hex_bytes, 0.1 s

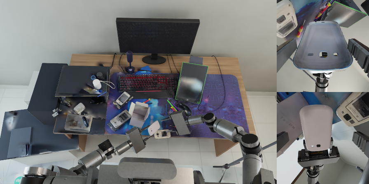R 161 1293 466, -80 60 5, 41 60 -69, 78. L 59 1317 439, 81 15 57, -33 -69 65, 60. Camera 1402, -1 87 49, 100 1 0

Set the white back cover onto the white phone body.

8167EB90585E80B7D800880080080080080080044E
